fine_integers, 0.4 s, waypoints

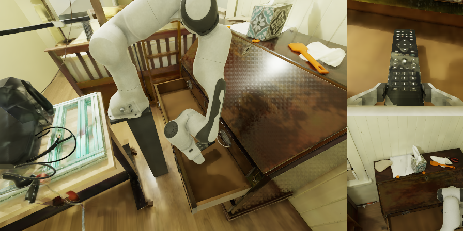R 234 -255 -166, 39 8 -92, 22 -98 0, 55. Camera 69 -627 528, 14 68 -72, 95 -29 -9
23367,-25506,-16641,-30169,-3293,-6274,5480

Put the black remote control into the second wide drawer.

27463,-25317,-22510,-29859,-3522,-7023,4477
